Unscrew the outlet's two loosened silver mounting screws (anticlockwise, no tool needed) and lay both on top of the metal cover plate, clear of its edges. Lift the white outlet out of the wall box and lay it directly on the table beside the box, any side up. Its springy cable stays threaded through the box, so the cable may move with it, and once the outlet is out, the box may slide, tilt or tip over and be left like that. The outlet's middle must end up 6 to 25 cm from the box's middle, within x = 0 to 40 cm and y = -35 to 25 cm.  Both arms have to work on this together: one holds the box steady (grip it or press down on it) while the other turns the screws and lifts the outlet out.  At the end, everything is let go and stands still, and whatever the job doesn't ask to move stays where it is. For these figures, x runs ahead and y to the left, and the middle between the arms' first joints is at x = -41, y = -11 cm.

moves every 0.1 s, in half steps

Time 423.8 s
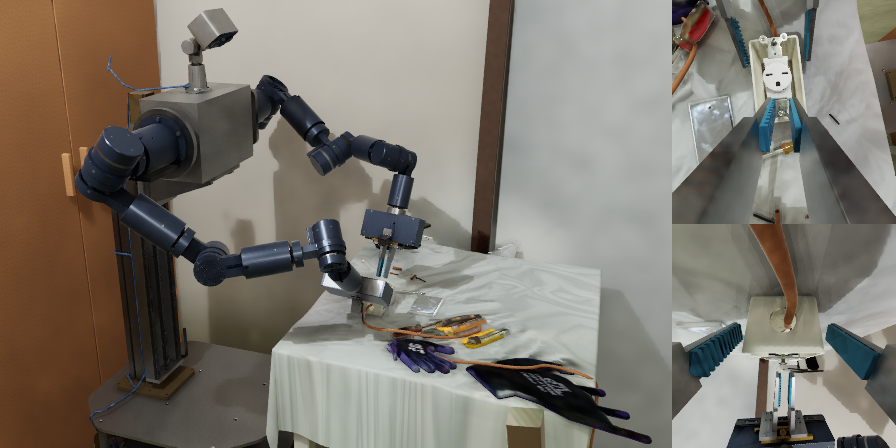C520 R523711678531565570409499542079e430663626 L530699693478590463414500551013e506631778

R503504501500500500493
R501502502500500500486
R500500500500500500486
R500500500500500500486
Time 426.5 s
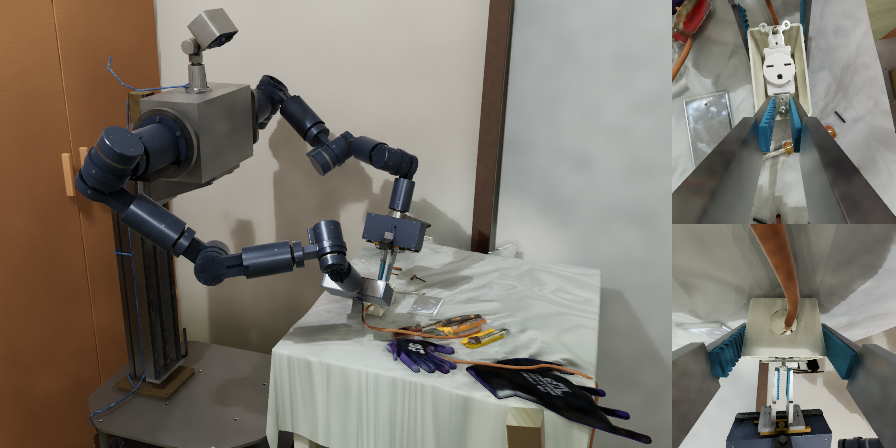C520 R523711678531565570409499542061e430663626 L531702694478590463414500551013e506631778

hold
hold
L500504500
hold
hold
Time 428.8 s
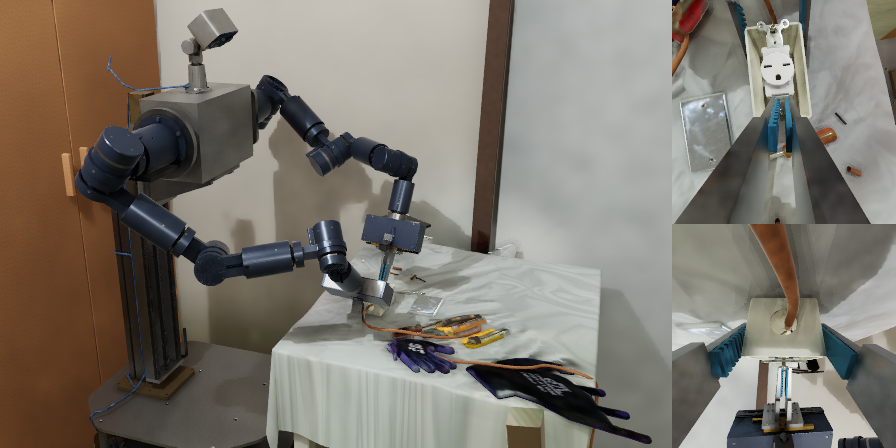C520 R523711678531565570409499542061e430663626 L530703693478590463414500551005e506631777

hold
hold
L500500500500484500490
L502500499500466500495
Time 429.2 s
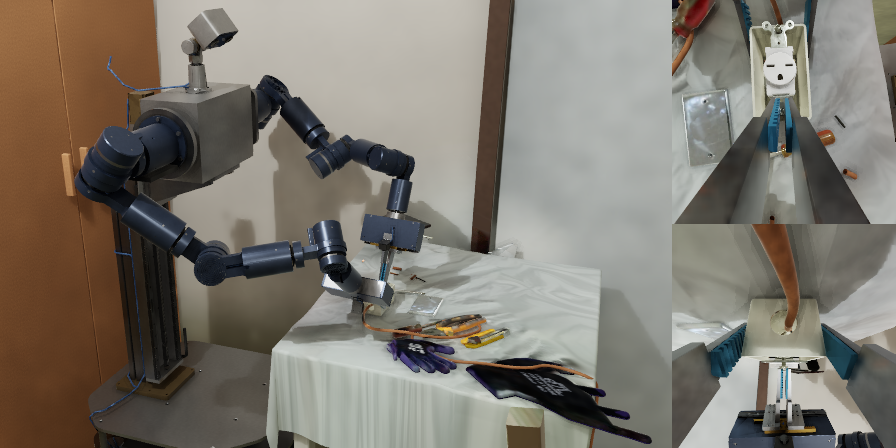C520 R523711678531565570409499542061e430663626 L530702693481590461409500542005e505635780

L500504500500464500496
L500504500500464500496
L501504502500464500496
L501502502500464500496
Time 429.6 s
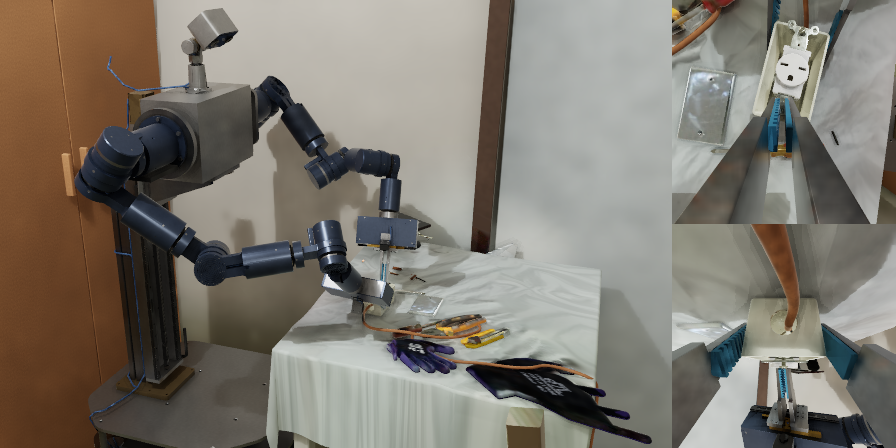C520 R523711678531565570409499542061e430663626 L531703693493590457401499515005e503646786

L500502500500464500496
L500502500499464498496
L501502502499464498496
L498502501500464500496
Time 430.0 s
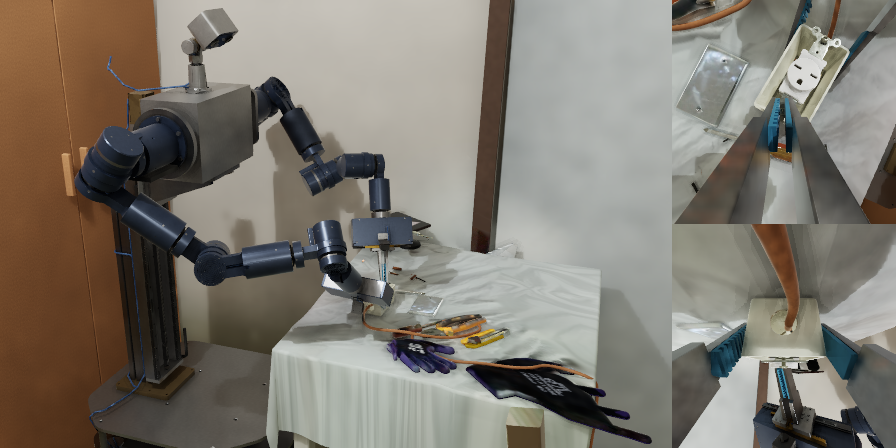C520 R524711678532565569409499542061e430663626 L531703693506590457401499486005e499652787

L500502500500464500496e470528487
L501502502500464500496e467526484
L501502502500462500496
L501502502502462499496
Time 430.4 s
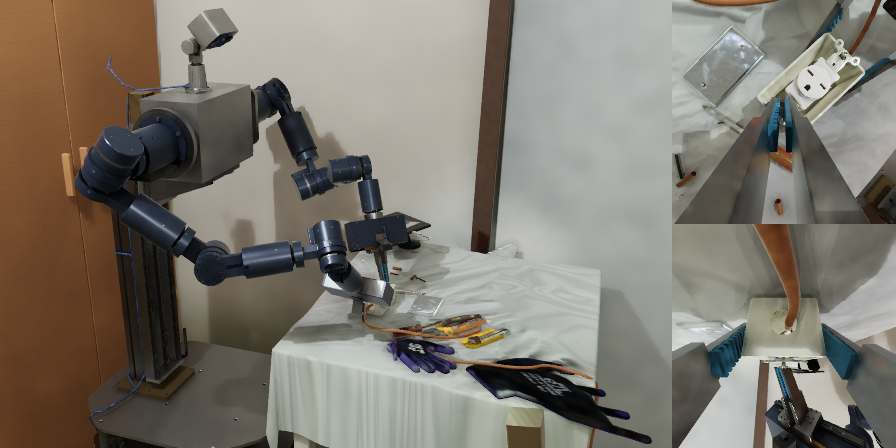C520 R524711678532564569409500542061e430663626 L532703693518590460409499458005e494657784

L500500500502464499496
L500500500500464500496
L500500500500464500496
L500498500500464500496
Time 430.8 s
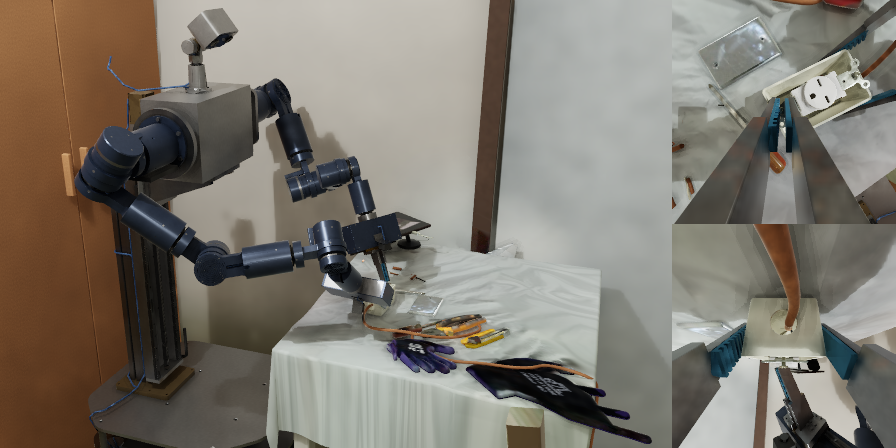C520 R524711678532565569409500542061e430663626 L532702693528590466425499434005e488658780

L500498500500462500496
L500500500500462500496
L500498500500464500496
L500498500496464501496
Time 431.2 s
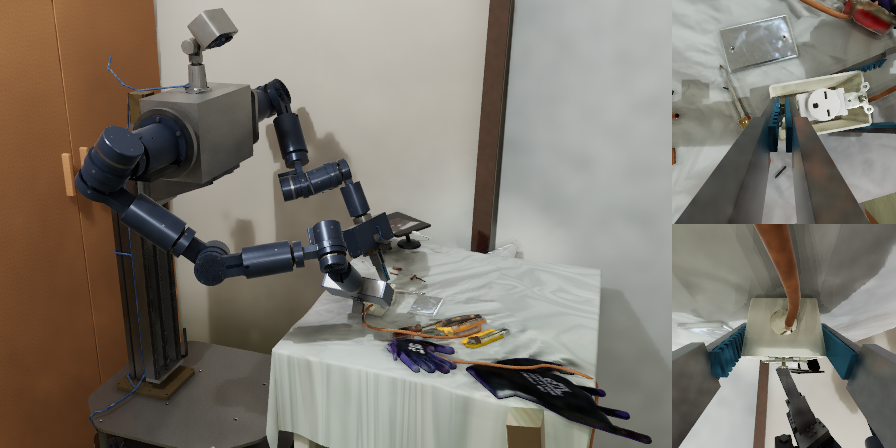C520 R524711678532565569409500542061e430663626 L532702694536590475447498415005e484657774

L500498500494464502496e495490485
L498498501495464504496e499488485
L501498502493464505496
L500498500491464503496
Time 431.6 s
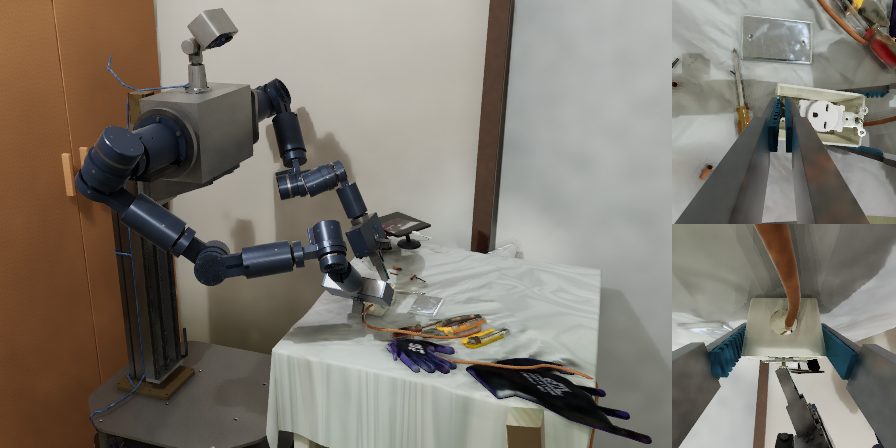C520 R524711678532565569409500542061e430663626 L532702694539590480469493405005e482656771

L500494500496480501496
L498490501e515490501
L500486500e521488505
L500484500
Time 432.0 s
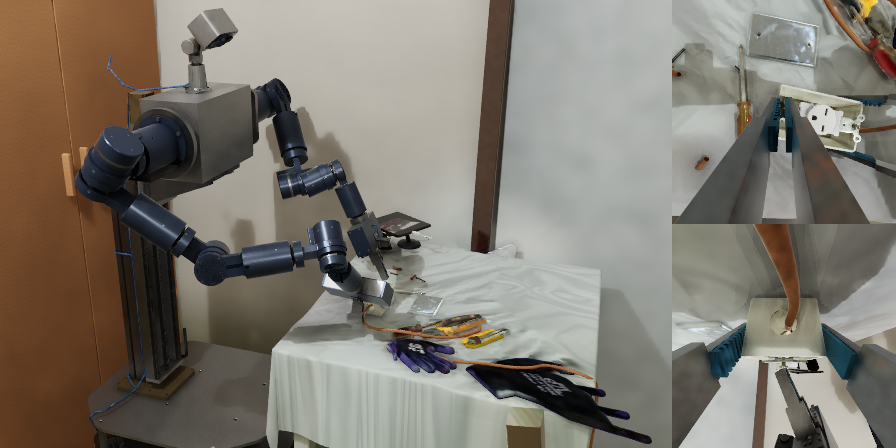C520 R523711678531565570409500541061e430663626 L532701694540590483478492403005e483654770

L500482500
L500482500
L500488500
Le510496503
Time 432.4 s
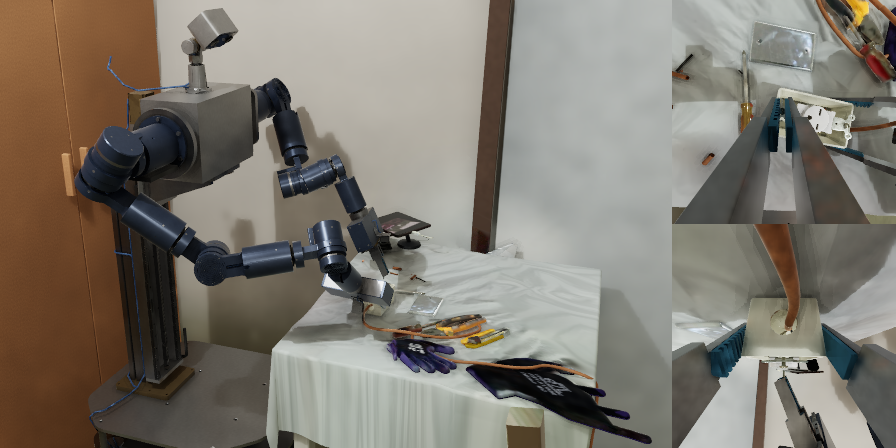C520 R523711678531565570409500541061e430663626 L532697694540590483478491403005e484653769

hold
hold
hold
hold
L512496498502512495496
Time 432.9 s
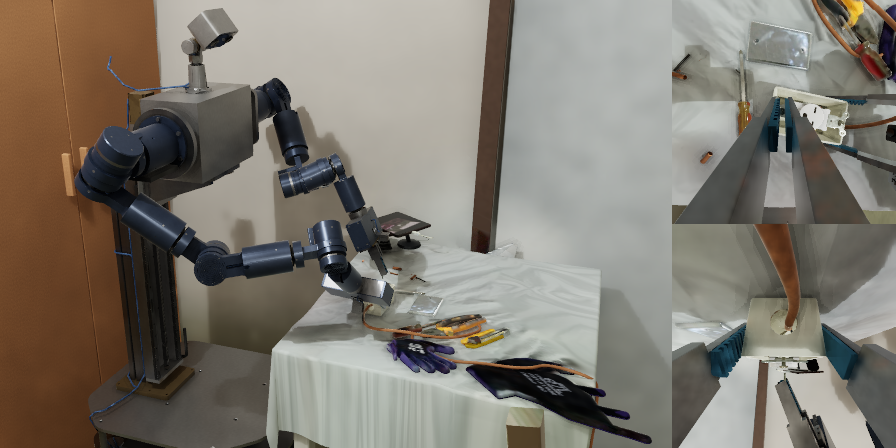C520 R523711678531565570409500541061e430663626 L532697693540590482476492403005e485652770

L523492498505524490496
L527494499506526487496
L527496499506524487496
L527498497506524487496
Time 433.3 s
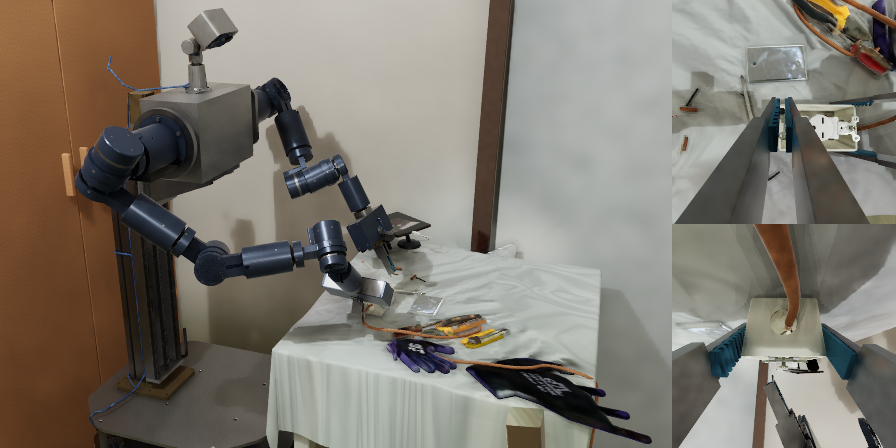C520 R523711678531565570409500541061e430663626 L537696693544587478458499409005e489652773

L526500495506526487496
L523502494506528487496
L523502494506528487496e500512513
L523504494506526487496e495514510
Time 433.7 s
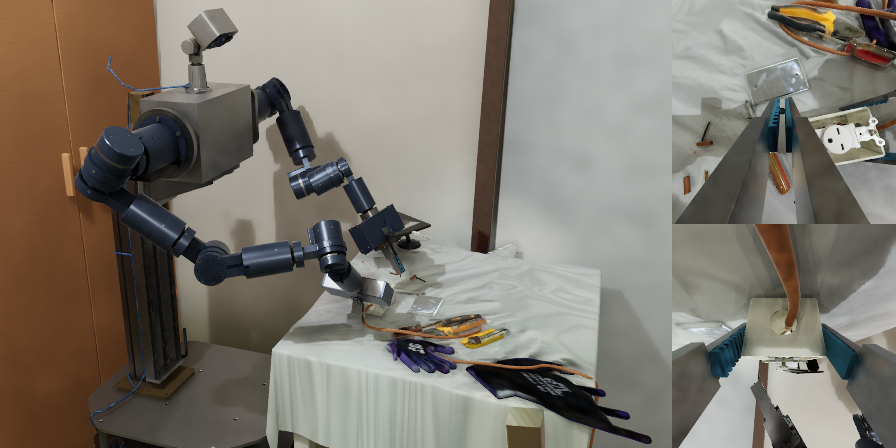C520 R523711678531565570409500541061e430663626 L543696692548583473440508420005e492653777

L519508493506526487496
L519508493508528487496
L521508495508528487496
L519508493506530487496e495518515
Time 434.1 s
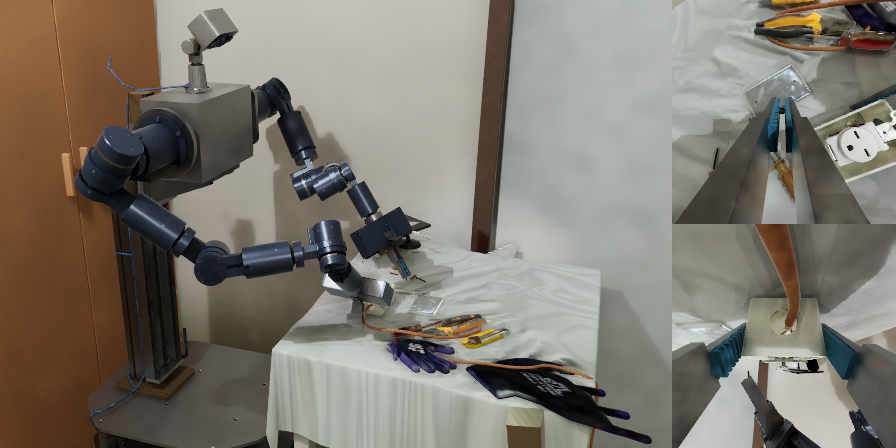C520 R523711678531565570409500541061e430663626 L547697690550580466426519436005e493655781

L517508494506530487496e488522513
L513512493506528487496
L514510493507530485496
L515512495507530485496
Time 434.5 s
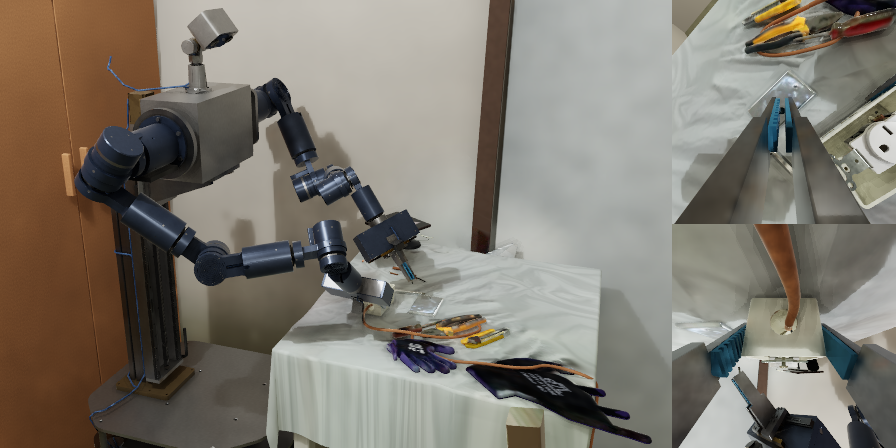C520 R523711678531565570409500541061e430663626 L549699689549577460417529453005e493658784

L515512495507532485496e493518515
L513512495507532485496e485520512
L512516498508530487496
L511512494507532485496
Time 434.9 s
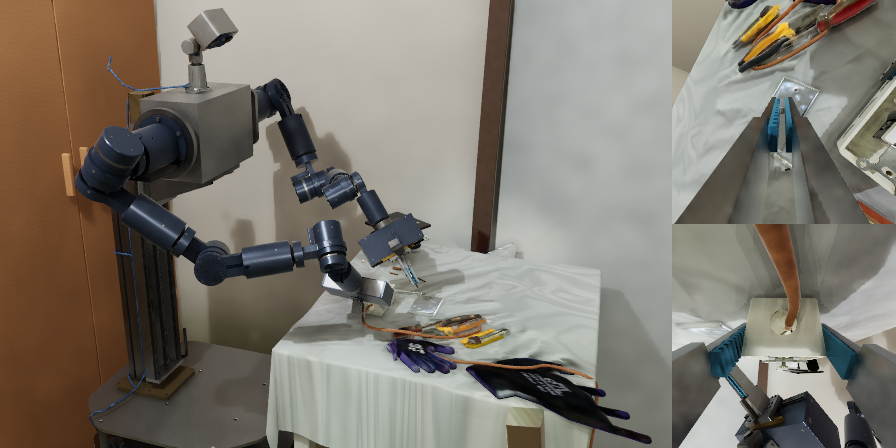C520 R523711678531565570409500541061e430663626 L552701687547573451412543479005e493660789

L510512499507532485496e502508518
L509512497508530487496e498510513
L507512495508530487496
L507510495507532485496
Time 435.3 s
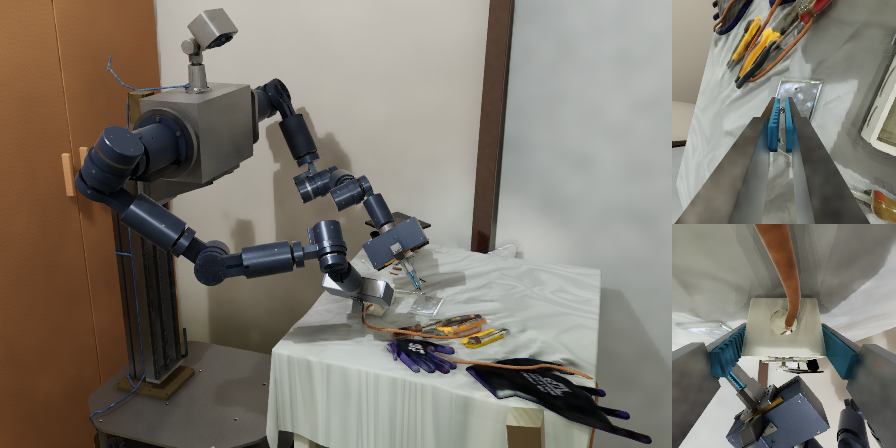C520 R523711678531565570409500541061e430663626 L554704686543571444416553504005e495661792

L508510499507532485496
L508510499507530485496e504502511
L508510497507530485496e500504506
L504514501508530487496
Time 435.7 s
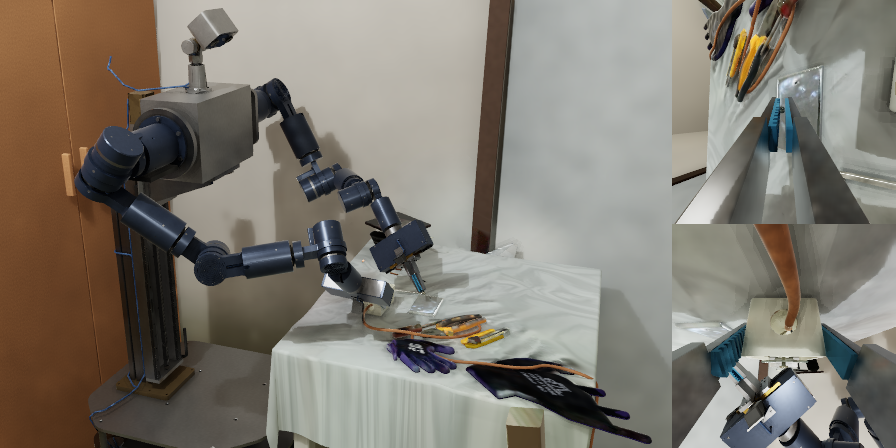C520 R523711678531565570409500541061e430663626 L555706685537570439426562526005e498660796

L504510499506530487496
L504504499504516492496
L504504499504516494496e496502495
L502508499507524489496e497500497
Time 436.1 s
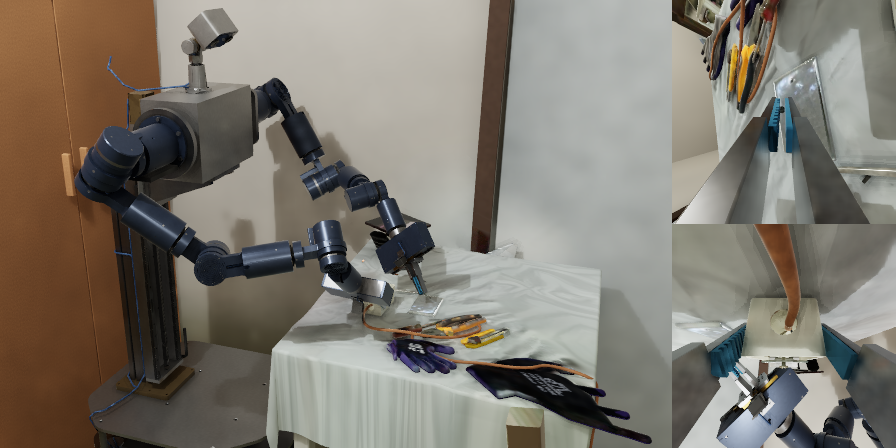C520 R523711678531565570409500541061e430663626 L557707686533570436438567541005e500658797

L499506498502514495496
L502504499504516492496
L501504497505522490496
L502504499504516492496e501496497
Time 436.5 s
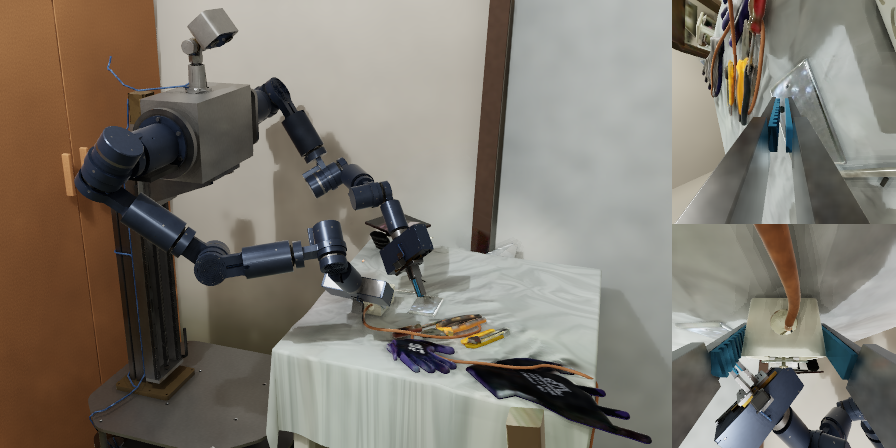C520 R523711678531565570409500541061e430663626 L556708684528570434447568550005e502656798

L502504499504516492496e498500494
L503506501504518492496
L502504499504516494496
L502502499504516492496
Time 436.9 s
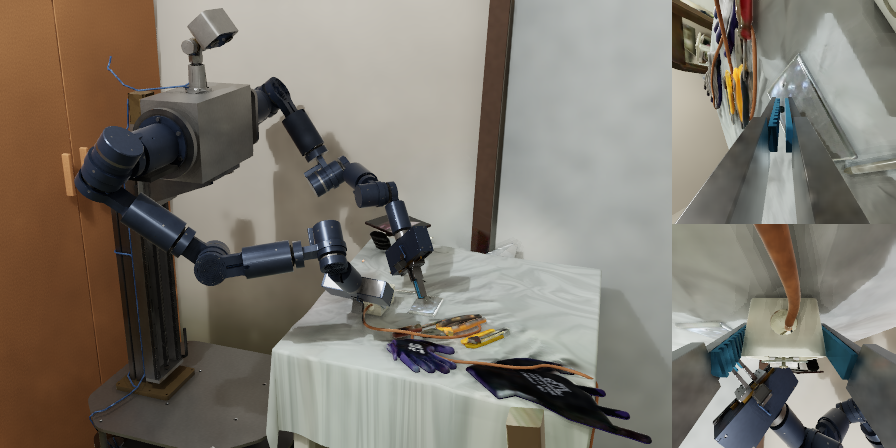C520 R523711678531565570409500541061e430663626 L556710684523570433460570559005e503654797

L502502499503518490496
L502504499504518492496e501494491
L502504499506520492496e500492487
L500504500506522492496
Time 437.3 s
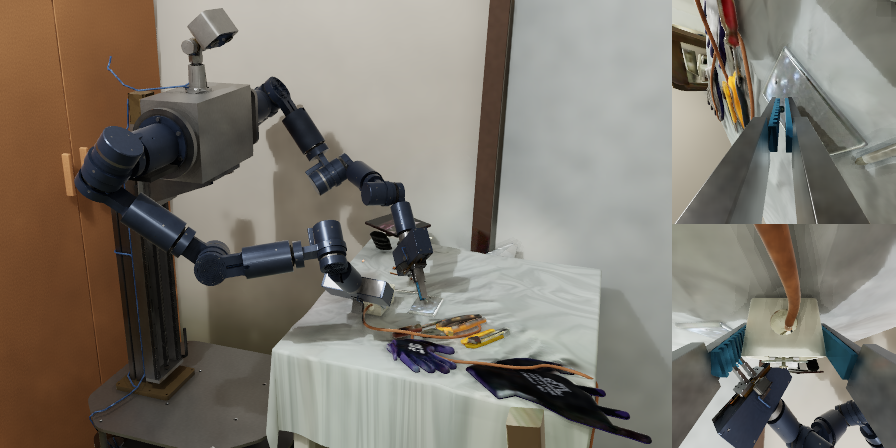C520 R523711678531565570409500541061e430663626 L557711685518572433475570567005e504652796

L500500500504514494496
L502500499504514492496
L500504500505522490496
L502504499506520492496
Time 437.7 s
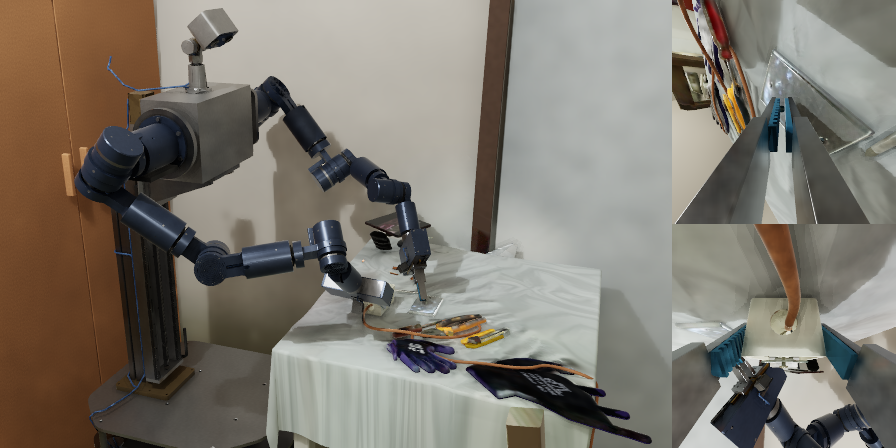C520 R523711678531565570409500541061e430663626 L557712686514573433487568572005e506649795

L501500497504516492496
L499500498501508496496
hold
hold
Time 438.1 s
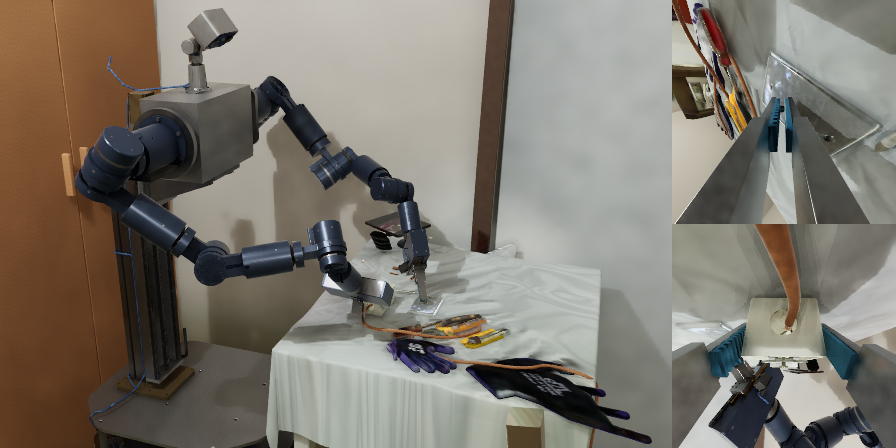C520 R523711678531565570409500541061e430663626 L557712685512573433495568573005e507646793

hold
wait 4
L500500500500500500514
L500500500500500500508
hold
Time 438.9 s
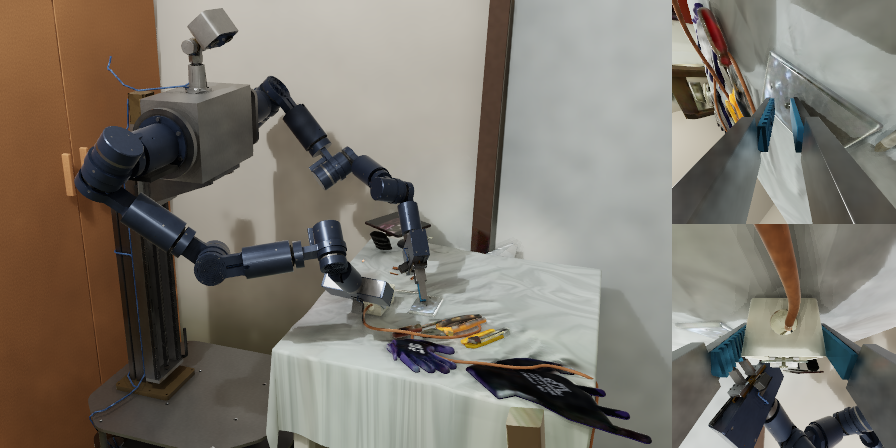C520 R523711678531565570409500541061e430663626 L557712685512573433495568573014e507646793

hold
hold
hold
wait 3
L491472499
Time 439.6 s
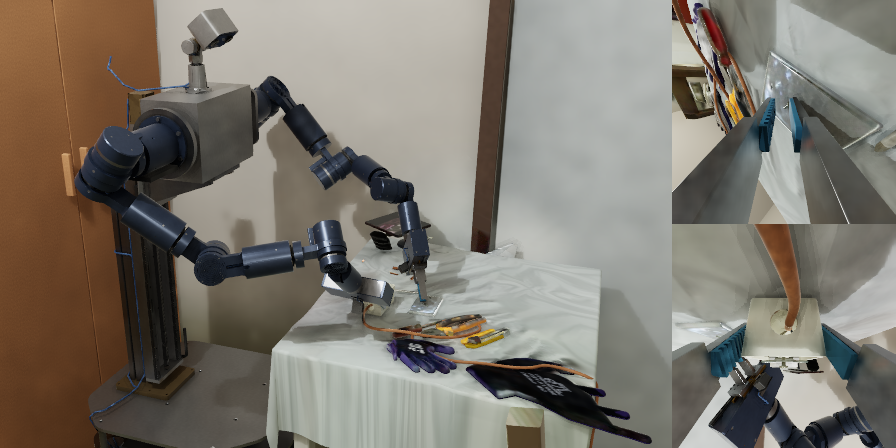C520 R523711678531565570409500541061e430663626 L557711685512573433494568573014e507646793

L480446498
L471444497503492508500
L464452496506484517500
L460458489505484520500e489506481
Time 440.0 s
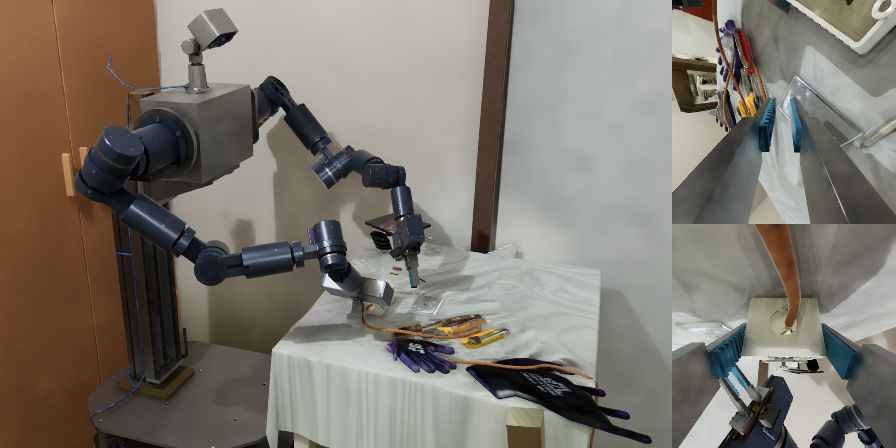C520 R523711678531565570409500541061e430663626 L551700684511576436482565574014e508646795

L457462488505482520500e482508474
L462476490503484516500
L474486492504490511500
L476488492504490511500
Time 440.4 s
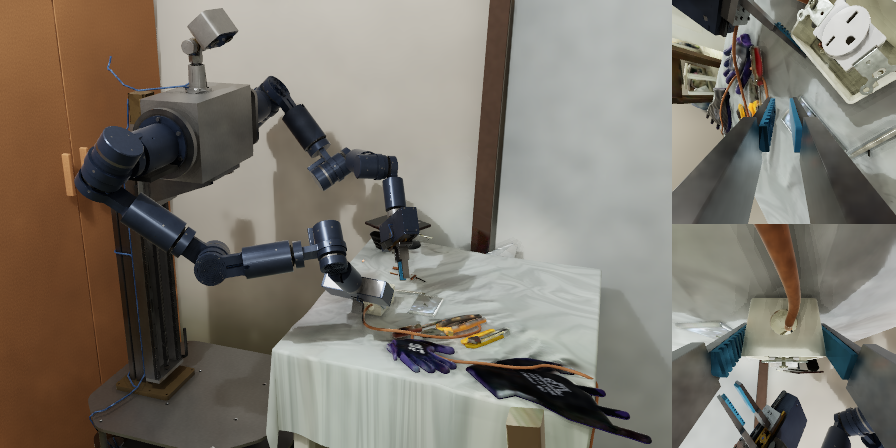C520 R523711678531565570409500541061e430663626 L543695682509579439467560573014e506646791

L478488493503490509500
L479492495504490511500
L476492492503488514500
L473490490503486514500e486502478
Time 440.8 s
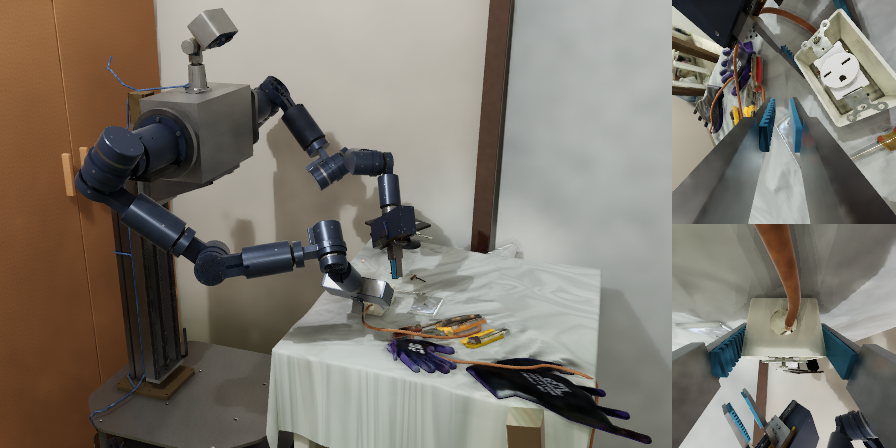C520 R523711678531565570409500541061e430663626 L539693680507581442455555571014e505646787

L481494494503490509500e487504481
L480496492502490512500
L476496492503486516500
L474496492503486516500
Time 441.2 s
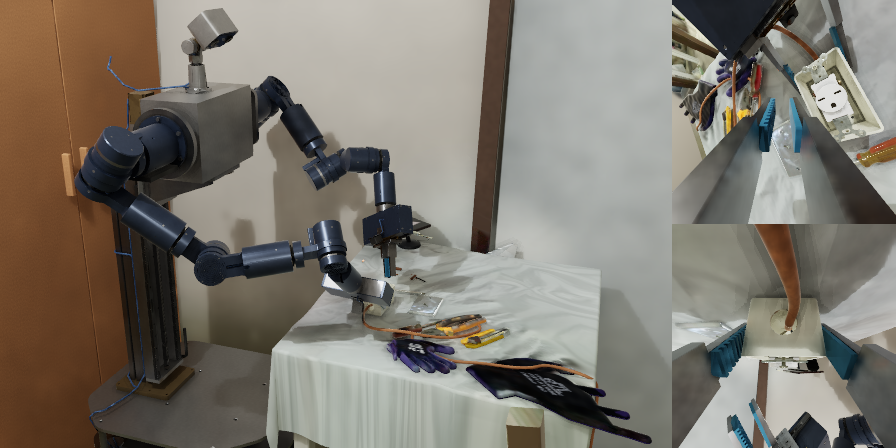C520 R523711678531565570409500541061e430663626 L533692679504583444443548567014e502645783

L474498492504484518500
L474500492504482518500
L476500492505486515500
L481504494505486515500
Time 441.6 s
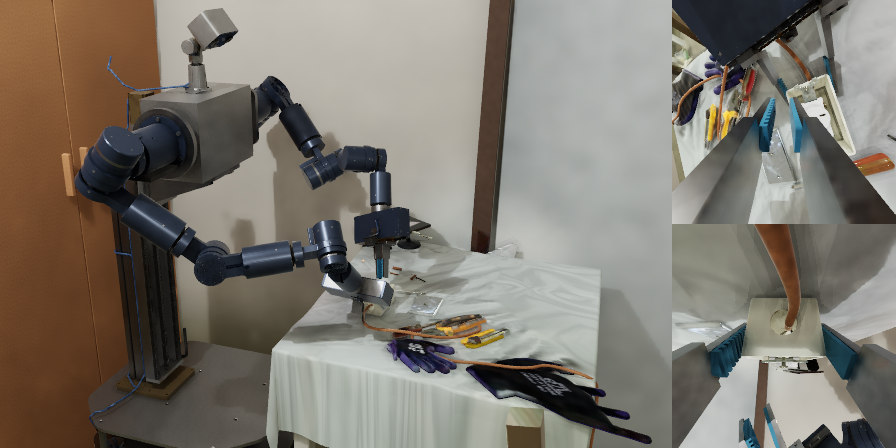C520 R523711678531565570409500541061e430663626 L529692678501585447431539562014e501644780

L483504493503486516500
L483506495503488514500
L489502498501490510500
L490504497503490509500e508488499
